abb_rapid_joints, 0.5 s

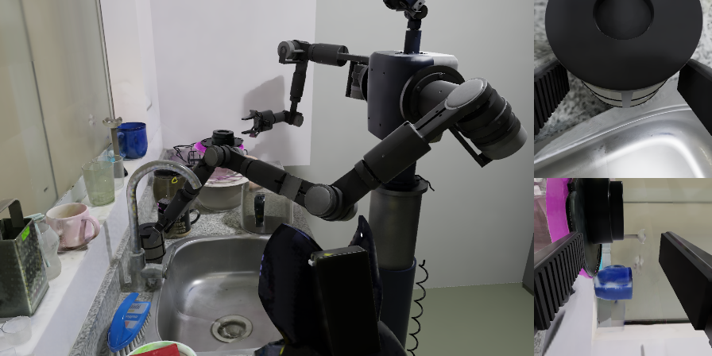R joints 5 39 -92 -83 -103 94 100, 460 -512 438, 61 79 5, -4 -4 100, 51. L joints -135 -102 139 -58 -11 64 -26, 754 59 240, 53 -24 -81, -42 -91 0, 71. Camera 545 1217 839, -10 -93 -34, -99 10 0
T_ROB_R: MoveAbsJ [4.9,38.5,-92.0,-82.7,-103.2,93.5,100.0], vmax, fine, tool0;
T_ROB_R: g_MoveTo 50.5;
T_ROB_L: MoveAbsJ [-134.7,-101.9,139.4,-58.4,-11.1,63.8,-25.8], vmax, fine, tool0;
T_ROB_L: g_MoveTo 70.8;

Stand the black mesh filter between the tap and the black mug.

T_ROB_R: g_MoveTo 52.2;
T_ROB_L: MoveAbsJ [-134.4,-101.6,140.9,-56.8,-11.5,61.5,-26.7], vmax, fine, tool0;
T_ROB_L: g_MoveTo 52.4;
